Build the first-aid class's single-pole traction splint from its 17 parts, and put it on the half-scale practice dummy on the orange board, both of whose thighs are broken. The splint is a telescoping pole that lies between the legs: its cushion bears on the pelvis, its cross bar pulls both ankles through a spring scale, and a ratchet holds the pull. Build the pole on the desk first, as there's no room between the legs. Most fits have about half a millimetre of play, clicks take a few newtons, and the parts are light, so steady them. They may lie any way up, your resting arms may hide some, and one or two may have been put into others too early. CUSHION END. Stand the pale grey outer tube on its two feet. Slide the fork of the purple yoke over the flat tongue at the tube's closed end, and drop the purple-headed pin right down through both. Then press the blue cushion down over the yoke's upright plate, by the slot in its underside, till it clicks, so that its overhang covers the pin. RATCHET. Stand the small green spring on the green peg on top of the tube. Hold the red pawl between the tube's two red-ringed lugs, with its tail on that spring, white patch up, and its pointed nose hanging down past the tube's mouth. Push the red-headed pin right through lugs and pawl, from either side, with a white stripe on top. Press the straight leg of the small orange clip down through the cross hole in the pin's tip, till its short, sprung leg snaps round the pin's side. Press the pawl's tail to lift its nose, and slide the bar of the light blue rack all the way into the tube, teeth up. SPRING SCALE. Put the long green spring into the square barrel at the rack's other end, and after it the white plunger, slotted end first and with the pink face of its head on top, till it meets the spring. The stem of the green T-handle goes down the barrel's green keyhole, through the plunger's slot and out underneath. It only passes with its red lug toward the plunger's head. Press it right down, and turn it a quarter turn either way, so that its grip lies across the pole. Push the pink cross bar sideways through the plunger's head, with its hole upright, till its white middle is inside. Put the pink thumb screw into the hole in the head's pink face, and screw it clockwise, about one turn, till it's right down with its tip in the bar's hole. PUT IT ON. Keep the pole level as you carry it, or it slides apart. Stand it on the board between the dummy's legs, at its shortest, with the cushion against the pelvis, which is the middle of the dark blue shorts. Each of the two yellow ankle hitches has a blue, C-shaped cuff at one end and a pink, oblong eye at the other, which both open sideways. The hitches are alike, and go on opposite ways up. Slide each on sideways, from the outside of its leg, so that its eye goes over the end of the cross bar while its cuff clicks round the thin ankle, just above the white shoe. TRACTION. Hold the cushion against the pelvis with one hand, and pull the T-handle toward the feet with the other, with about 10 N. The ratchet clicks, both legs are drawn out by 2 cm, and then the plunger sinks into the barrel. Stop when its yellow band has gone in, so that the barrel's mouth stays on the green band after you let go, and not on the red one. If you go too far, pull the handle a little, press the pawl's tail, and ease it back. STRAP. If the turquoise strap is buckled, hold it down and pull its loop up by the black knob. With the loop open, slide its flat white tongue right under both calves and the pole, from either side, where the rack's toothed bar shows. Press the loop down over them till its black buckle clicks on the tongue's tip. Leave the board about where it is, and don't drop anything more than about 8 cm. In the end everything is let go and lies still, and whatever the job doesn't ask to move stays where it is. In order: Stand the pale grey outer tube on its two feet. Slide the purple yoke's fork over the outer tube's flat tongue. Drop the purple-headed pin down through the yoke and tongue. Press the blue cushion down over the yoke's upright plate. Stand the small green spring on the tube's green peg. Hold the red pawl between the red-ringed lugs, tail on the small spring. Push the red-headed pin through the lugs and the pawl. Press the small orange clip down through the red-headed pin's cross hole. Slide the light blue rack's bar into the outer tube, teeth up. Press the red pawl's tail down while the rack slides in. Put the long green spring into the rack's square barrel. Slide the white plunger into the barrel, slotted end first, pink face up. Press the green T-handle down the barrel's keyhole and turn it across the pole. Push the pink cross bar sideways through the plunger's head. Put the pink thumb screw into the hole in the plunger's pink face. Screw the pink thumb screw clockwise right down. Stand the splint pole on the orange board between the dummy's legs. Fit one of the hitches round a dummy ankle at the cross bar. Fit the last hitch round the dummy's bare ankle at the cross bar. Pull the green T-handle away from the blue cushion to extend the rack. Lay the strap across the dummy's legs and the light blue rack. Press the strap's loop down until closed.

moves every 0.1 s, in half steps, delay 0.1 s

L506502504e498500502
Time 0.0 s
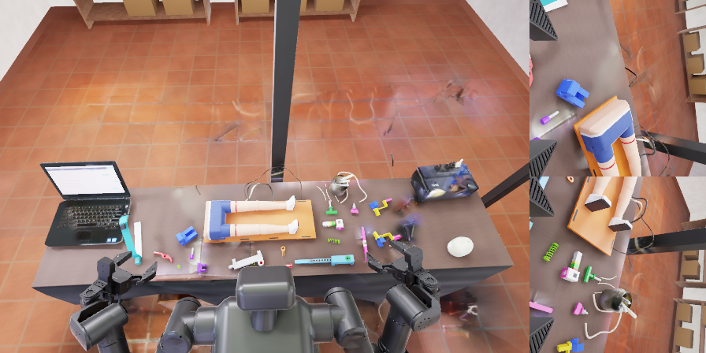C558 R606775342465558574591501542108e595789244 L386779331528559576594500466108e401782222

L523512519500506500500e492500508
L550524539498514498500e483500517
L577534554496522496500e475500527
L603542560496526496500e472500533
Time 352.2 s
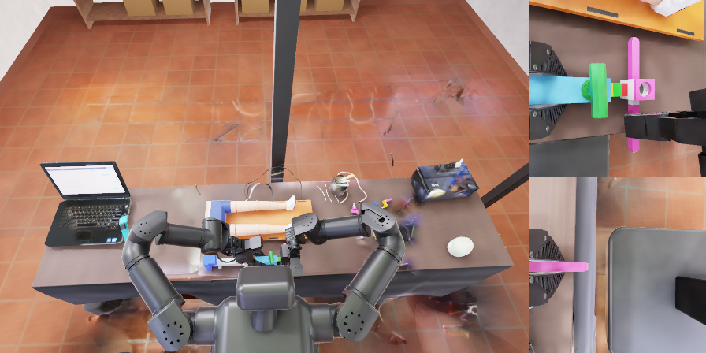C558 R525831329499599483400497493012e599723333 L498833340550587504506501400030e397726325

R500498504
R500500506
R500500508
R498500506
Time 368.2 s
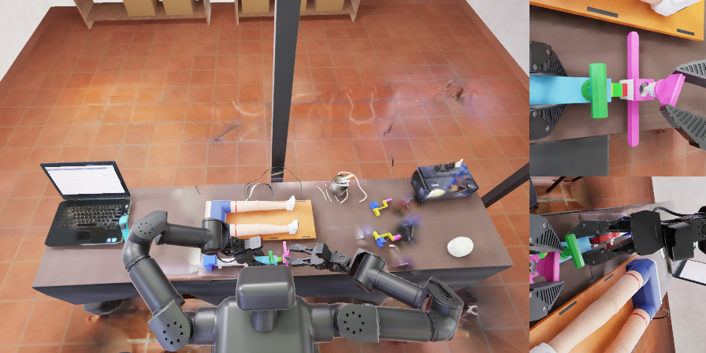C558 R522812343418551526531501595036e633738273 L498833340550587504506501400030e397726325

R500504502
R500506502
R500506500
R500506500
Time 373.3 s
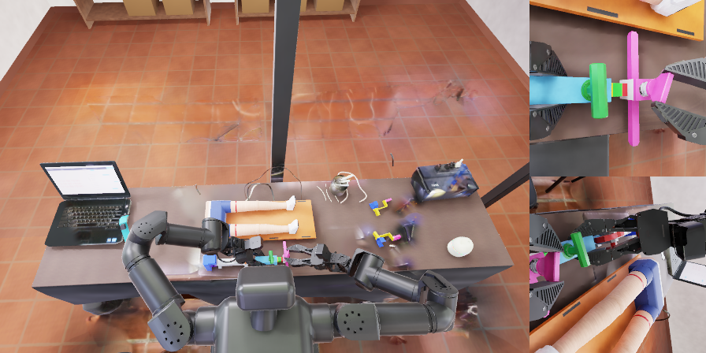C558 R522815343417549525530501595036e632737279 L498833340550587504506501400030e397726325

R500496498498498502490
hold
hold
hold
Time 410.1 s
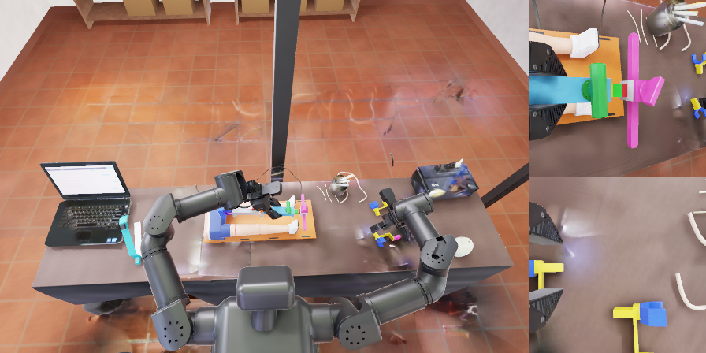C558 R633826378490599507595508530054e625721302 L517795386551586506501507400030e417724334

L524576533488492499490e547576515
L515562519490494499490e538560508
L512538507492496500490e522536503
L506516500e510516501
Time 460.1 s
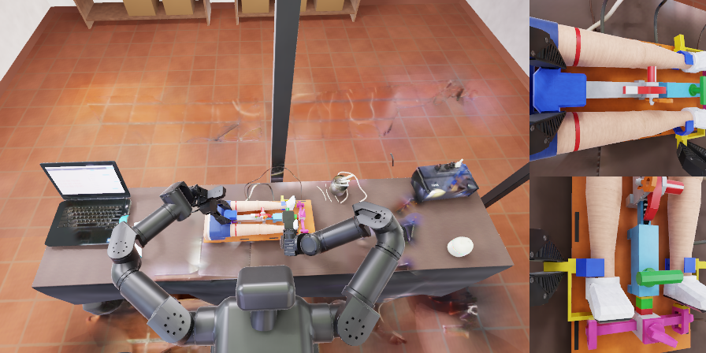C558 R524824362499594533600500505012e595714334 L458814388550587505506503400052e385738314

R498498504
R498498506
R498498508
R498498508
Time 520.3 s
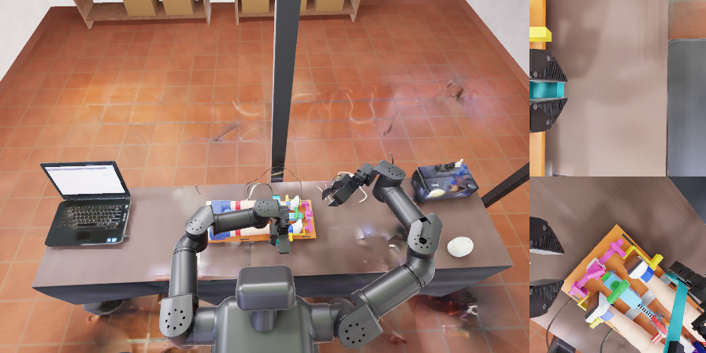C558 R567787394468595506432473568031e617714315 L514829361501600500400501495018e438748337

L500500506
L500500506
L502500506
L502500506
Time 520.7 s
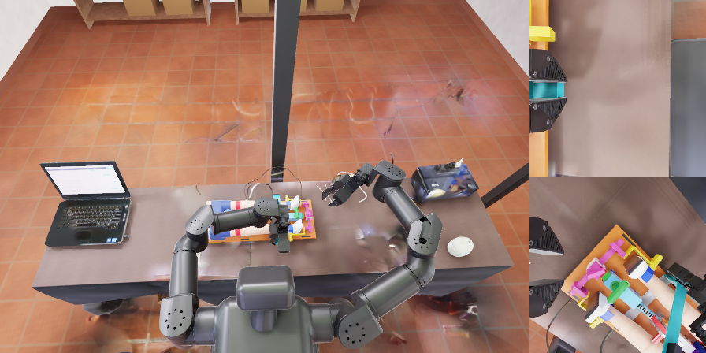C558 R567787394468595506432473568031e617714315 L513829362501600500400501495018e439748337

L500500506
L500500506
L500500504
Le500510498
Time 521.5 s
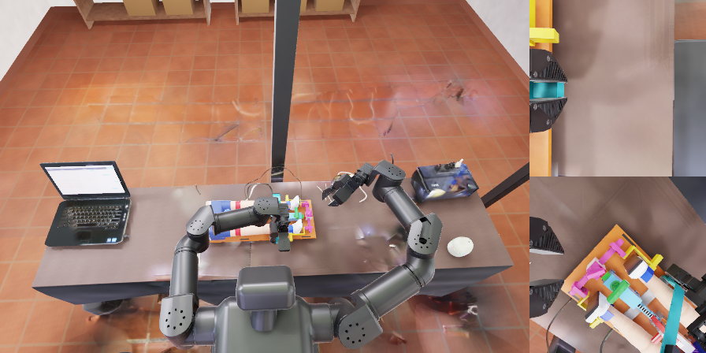C558 R567787394468595506432473568031e617714315 L514829363501600500400501495018e439749337

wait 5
L500500500500502500514
L500500500500502500509
L502500500500500500507
hold
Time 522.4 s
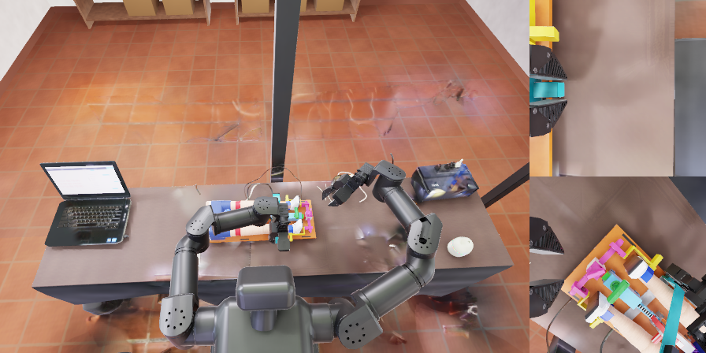C558 R567787394468595506432473568031e617714315 L513829363501600500400501496026e439749337

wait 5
L501486480
L502474460
L504442460500502498529
L502418468500502498529
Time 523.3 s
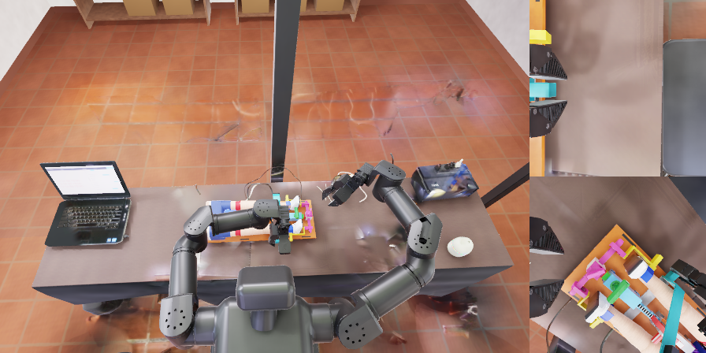C558 R567787394468595506432473568031e617714315 L514824357500600500400500496032e437747337

L503442488502500498522
L502480498502500498509e496480504
Le500488502
hold
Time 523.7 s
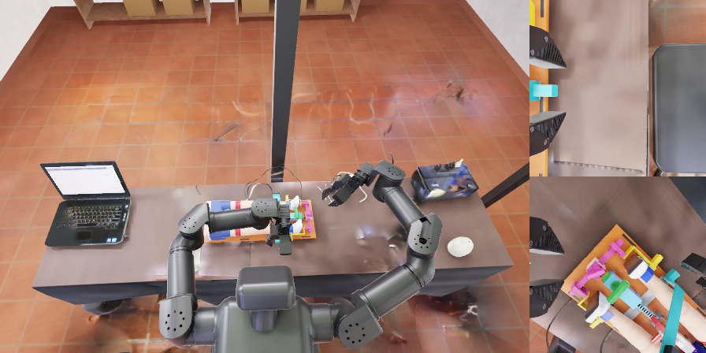C558 R567787394468595506432473568031e617714315 L514816355501600501400501495054e435744338

hold
hold
hold
L500500498500500500460
L500500500500500500460
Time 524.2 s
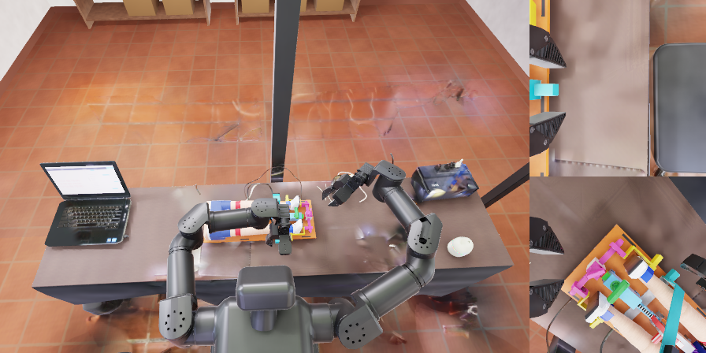C558 R567787394468595506432473568031e617714315 L514816355501600501400501495047e435743338

L500500500500500500460
L500500500500500500472
L500500500500500500484
hold
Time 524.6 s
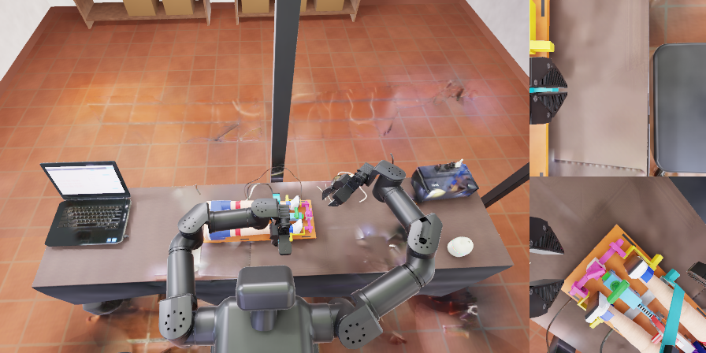C558 R567787394468595506432473568031e617714315 L514816355501600501400501495000e434743338

hold
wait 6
L504496498498496496500e498498500
L518484497493486486500e484492499
L534466502486470471500e466486498
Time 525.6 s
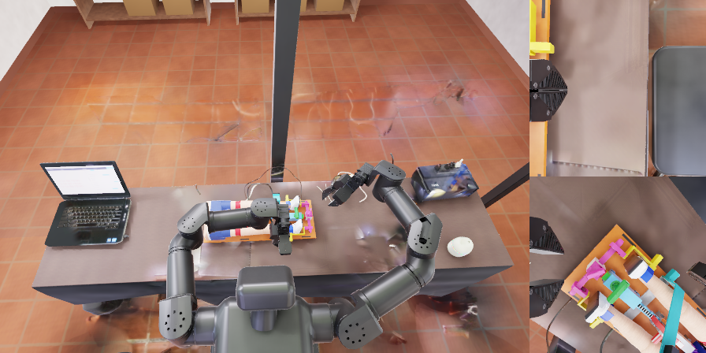C558 R567787394468595506432473568031e617714315 L516815354506600498401506491000e432742338

L547444513482456459500e450480495
L546426531483444451500e436474491
L539410550485436449500e429470486
L518404569487430453500e425470482
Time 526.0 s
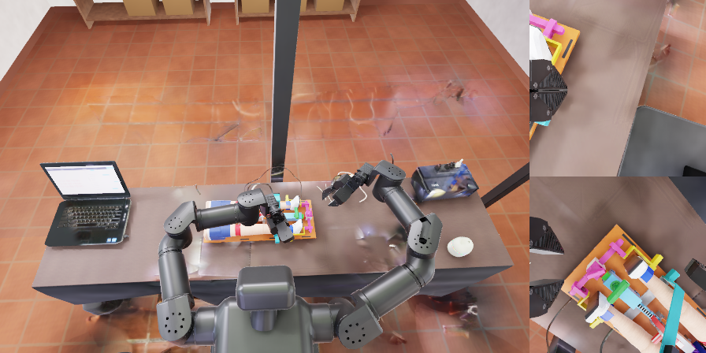C558 R567787394468595506432473568031e617714315 L526802360542591494420534451000e421738336

L498406582488428459500e427470476
L473418585492430468500e431472474
L454432580495438476500e437474473
L446450563497448484500e447478473
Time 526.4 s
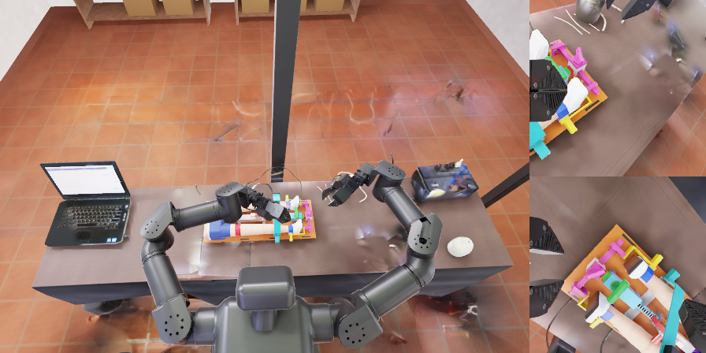C558 R567787394468595506432473568031e617714315 L522785377561578515464544418000e408733331

L451466547499460490500e461484478
L469480524500478494500e477490487
L488492507500492498500e490496493
hold
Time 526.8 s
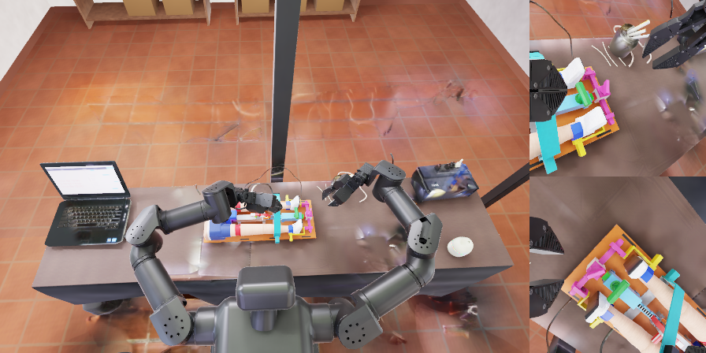C558 R567787394468595506432473568031e617714315 L515781384561575526483545412000e401730328

hold
L502498498
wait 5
L500508508
L499514518
L497522524
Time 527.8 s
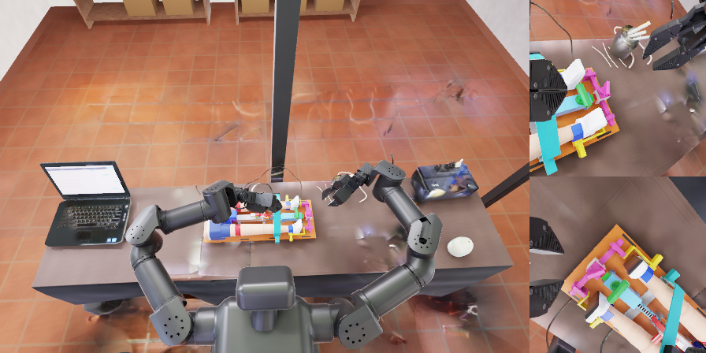C558 R567787394468595506432473568031e617714315 L515781386561574526483545412000e402730328

L497524524
L497524524
L495522526
L495518518
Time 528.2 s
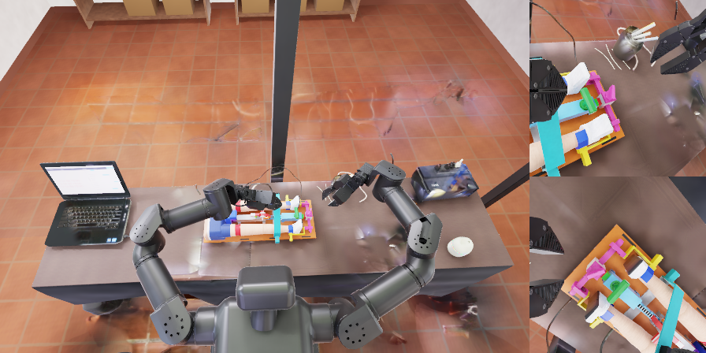C558 R567787394468595506432473568031e617714315 L515785390561574526483545412000e403732329

L495518516
L497522518
L497526524
L497526524
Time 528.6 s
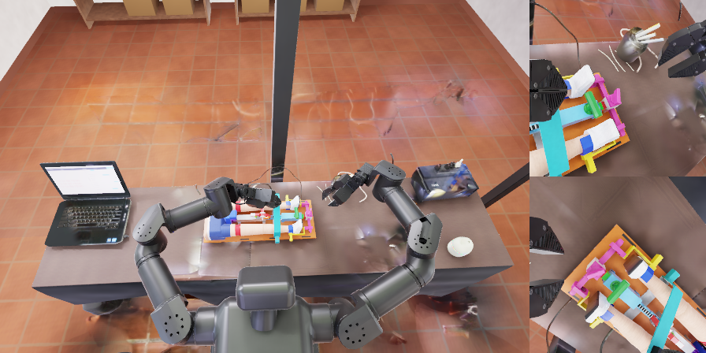C558 R567787394468595506432473568031e617714315 L515788394561574526483545412000e405734330

L497526522
L495526522
L495520516
L495520514
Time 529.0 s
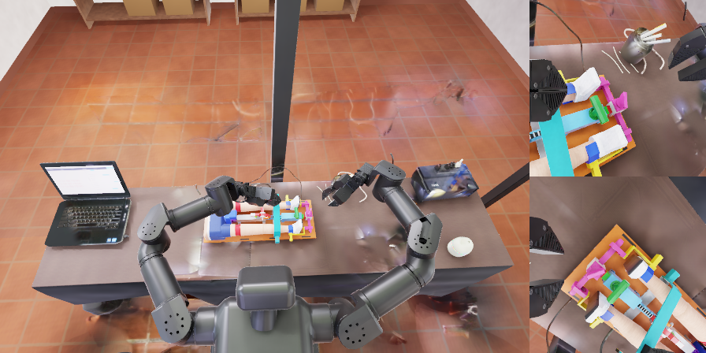C558 R567787394468595506432473568031e617714315 L514792398561574526483545412000e407736331

L497524514
L497532516
L497532516
L497528516
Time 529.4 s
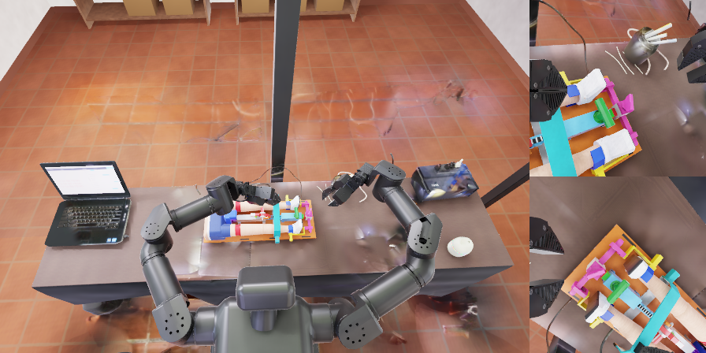C558 R567787394468595506432473568031e617714315 L515796401561574526483545412000e409738332

L495526514
L495524512
L496516508
L498516504
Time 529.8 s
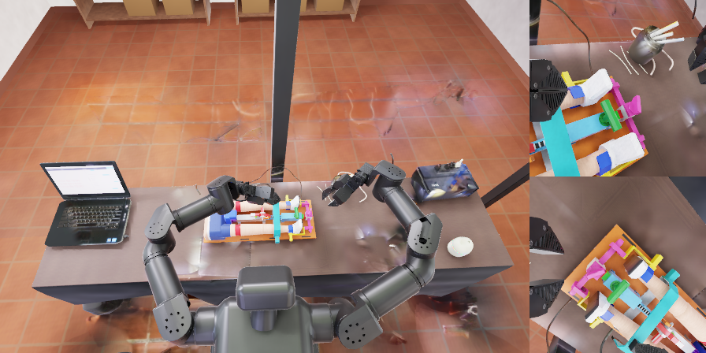C558 R567787394468595506432473568031e617714315 L514800403561574526483545412000e410740332

L498518504
L496520504
L496518506
L498518506
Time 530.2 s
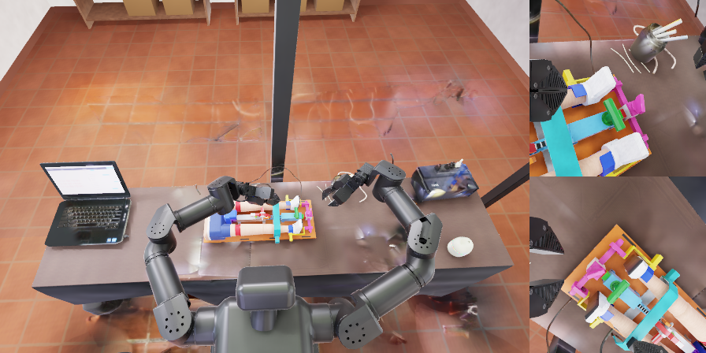C558 R567787394468595506432473568031e617714315 L514802404561575526483545412000e411741332

L498516504
L498514504
L498514504
L498514504
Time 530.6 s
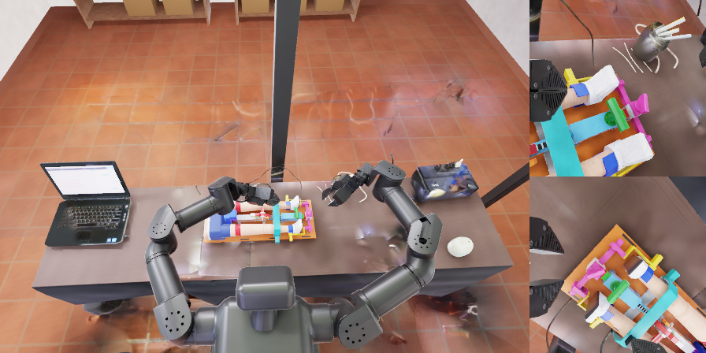C558 R567787394468595506432473568031e617714315 L514804404561575526483545412000e412742332

L498512502
L498510502
L498510504
L498510504498500502500
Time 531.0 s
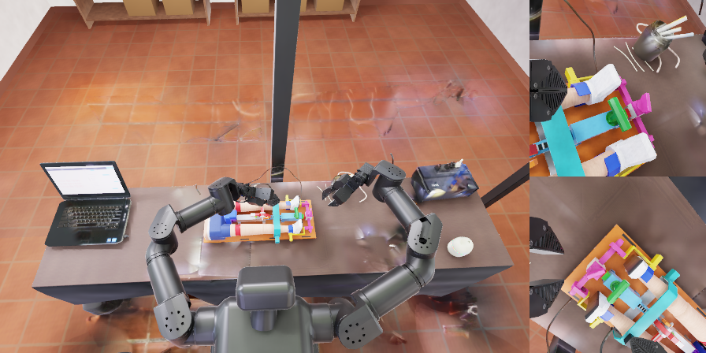C558 R567787394468595506432473568031e617714315 L514806405561575526483545412000e412743332

L496510502
L496510502
L496510502
L496512502
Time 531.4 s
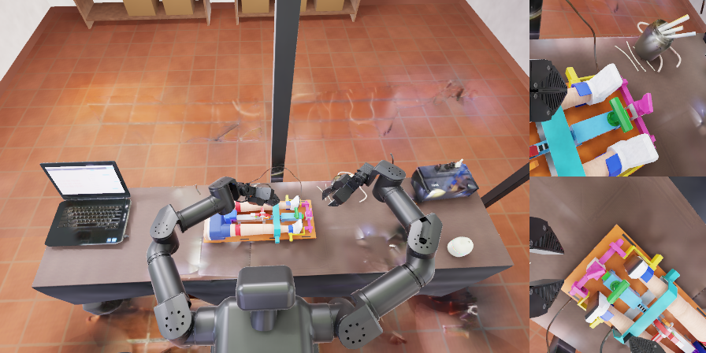C558 R567787394468595506432473568031e617714315 L514806405561575526483544412000e413743333

L496512502
L498512502
L498512502
L496514500
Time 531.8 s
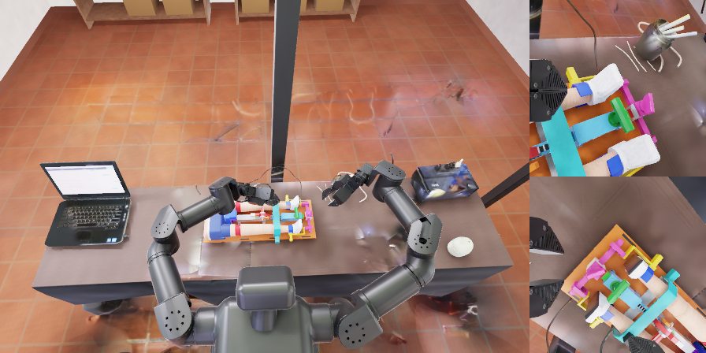C558 R567787394468595506432473568031e617714315 L514807405561575526483544412000e413743333

L494514500
L494514500
L494514500
L494514500
L494514500
L494514500
L494514500
L494514500
L494514498
L492516498
L492518498
L492520496
L490522495
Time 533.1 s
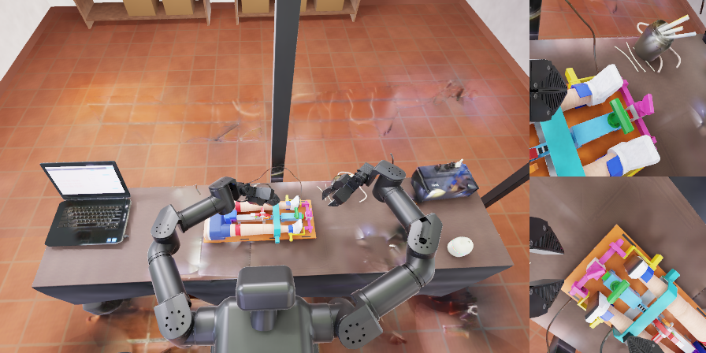C558 R567787394468595506432473568031e617714315 L515807406562574526483545412000e413743333

L490524495496500504500
L490526493496500504500
L500500500500500500500
hold
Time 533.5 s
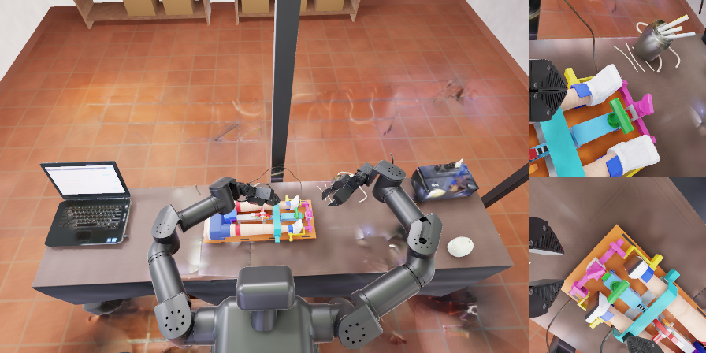C558 R567787394468595506432473568031e617714315 L515807406562574526483545412000e413744333

hold
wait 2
R500500500500500500519 L498490500500500500514
R500500500500500500519 L498478500500500500513
R500500500500500500515 L500468502500500500511
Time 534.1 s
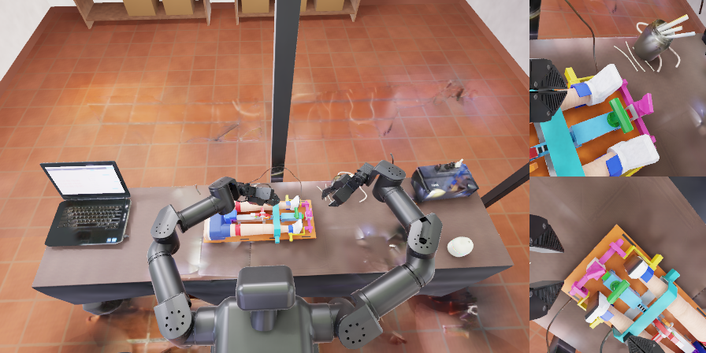C558 R567787394468595506432473568044e617714315 L514806405562575525483544412009e413743333

R500500500500500500506 L502464502
L502466502
L502472502
L500472502500500500534
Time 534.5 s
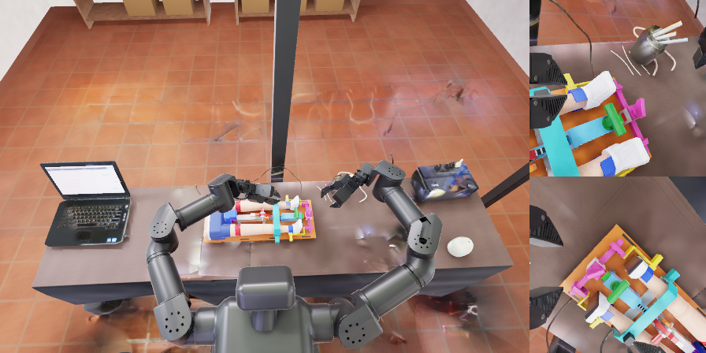C558 R567787394468595506432473568049e617714315 L515800406562575526483544412012e412740333

L500468500500500500534
L500464500502500500526
L500468500502500500511
L502472500
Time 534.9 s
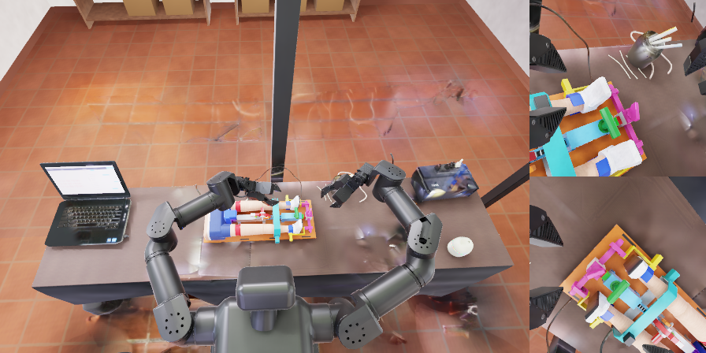C558 R567787394468595506432473568049e617714315 L514795405561575526483545412045e412738333

L502474502
L502478502
L502480500500502498509
L502480498500502500509
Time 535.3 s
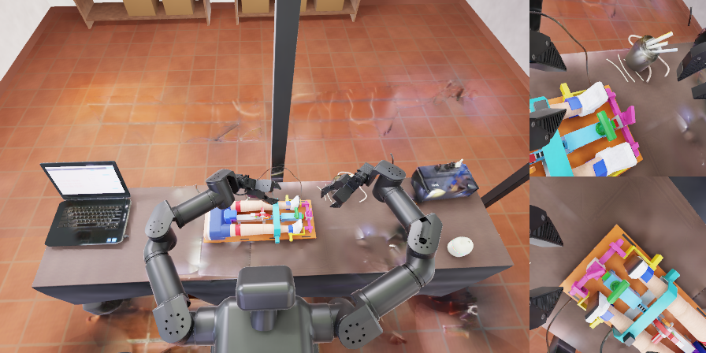C558 R567787394468595506432473568049e617714315 L514791405561575526482544412048e412736333

L500480502500500500507
L500480502
L502484500
L502486500
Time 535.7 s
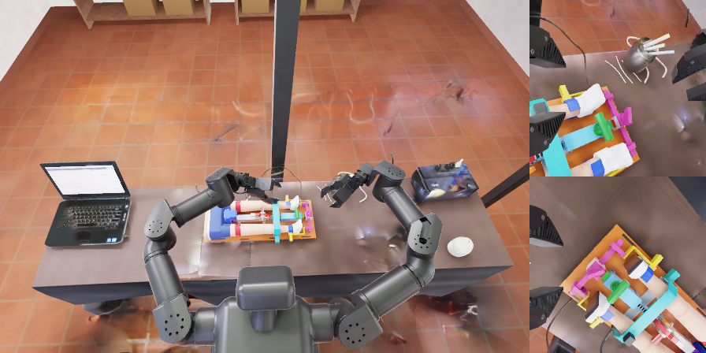C558 R567787394468595506432473568049e617714315 L514788406561575526483544412054e412734333

L500486500
L502488500
L502488500
L500490500
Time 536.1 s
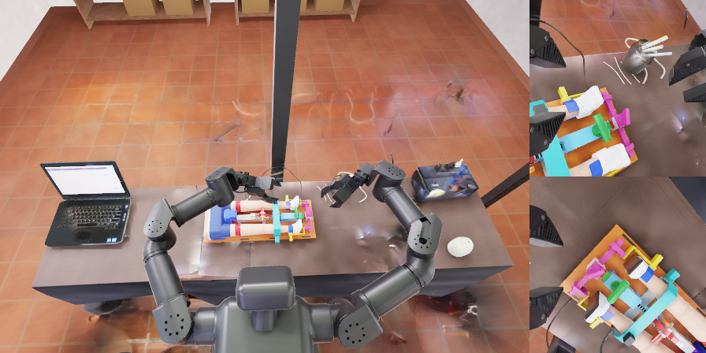C558 R567787394468595506432473568049e617714315 L514786406561575526483544412054e412734333

L502488500
L502490500
L502490500
L502492500
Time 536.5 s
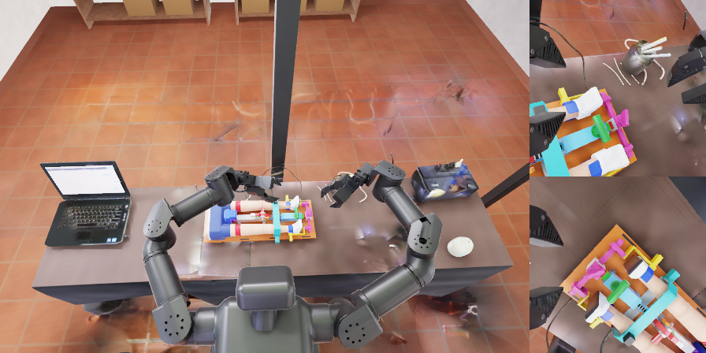C558 R567787394468595506432473568049e617714315 L514785406561575526483544412055e412733333

L502490500
L502490498
L502490500
L502490500
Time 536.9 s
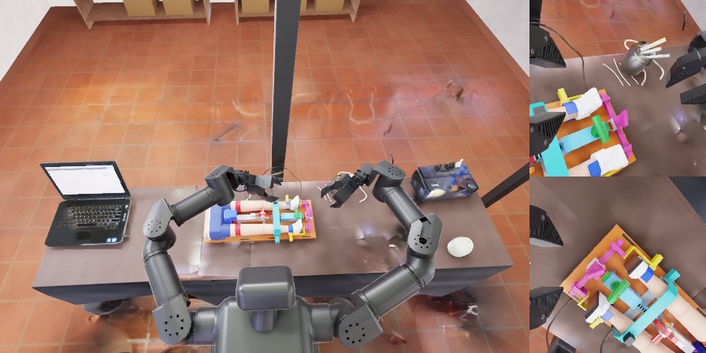C558 R567787394468595506432473568049e617714315 L514784406561575526483544412055e412733333

L500492500
L500492500
L500492500
L500490500
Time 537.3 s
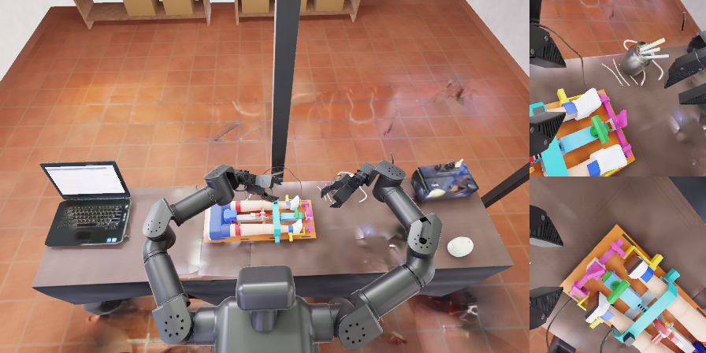C558 R567787394468595506432473568049e617714315 L514783406561575526482544412055e412732333

L500492500
L502496500
hold
hold
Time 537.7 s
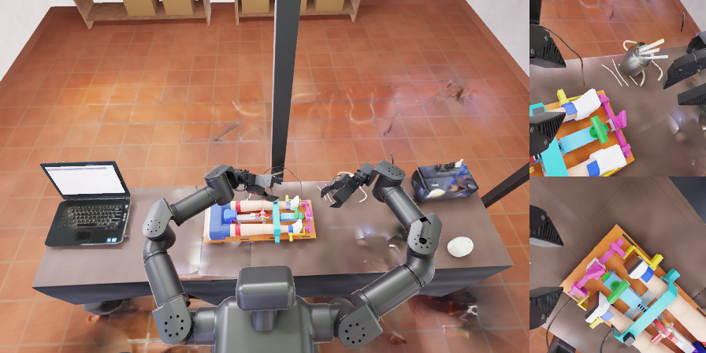C558 R567787394468595506432473568049e617714315 L514783406561575526483544412055e412732333

hold
hold
hold
hold
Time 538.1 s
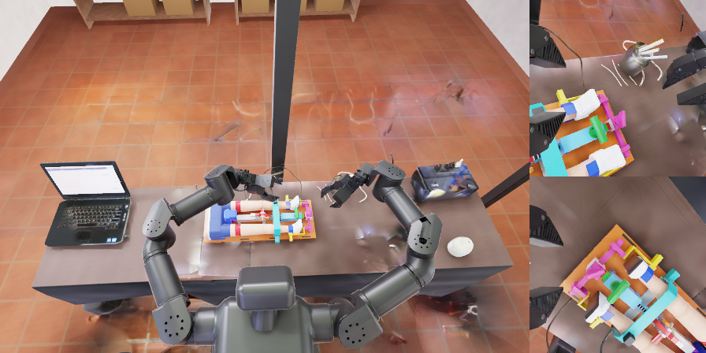C558 R567787394468595506432473568049e617714315 L515782405562575526482545412055e412732333

hold
hold
hold
hold
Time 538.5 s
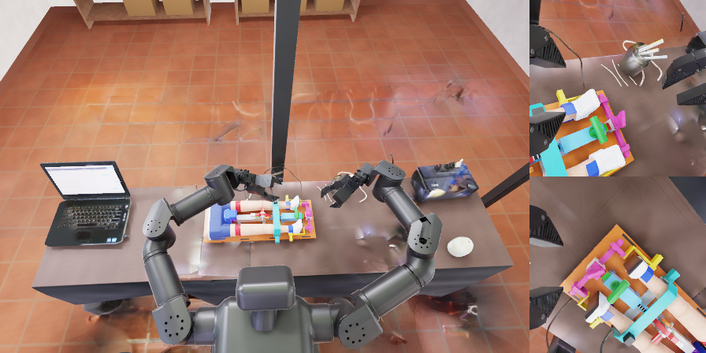C558 R567787394468595506432473568049e617714315 L515782405562575526482545412055e412732333

hold
hold
hold
hold
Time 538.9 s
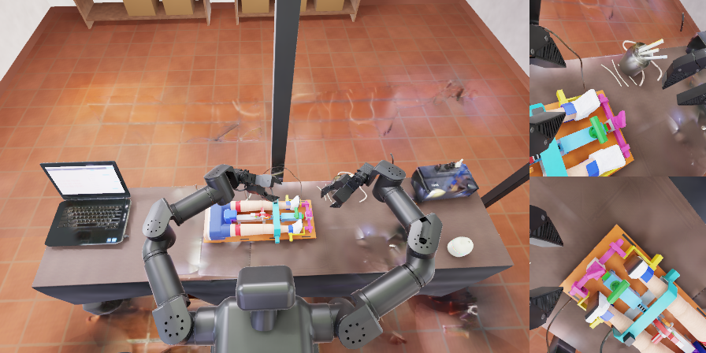C558 R567787394468595506432473568049e617714315 L515782406562575526482545412055e412732333

done
